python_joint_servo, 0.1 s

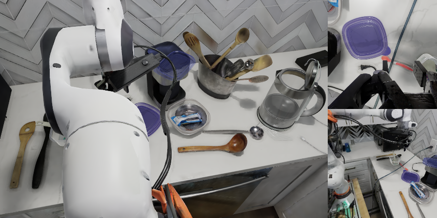R joints -9 -10 1 -104 1 101 -32, 536 -68 292, 8 0 -100, -40 92 -3, 42. Camera -1 -39 865, 59 -20 -78, -31 -95 0
arm.servo_j([-0.158, -0.167, 0.018, -1.817, 0.019, 1.770, -0.562])
arm.gripper.move(0.042)

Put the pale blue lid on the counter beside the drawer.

arm.servo_j([-0.184, -0.075, -0.023, -1.687, 0.011, 1.693, -0.681])
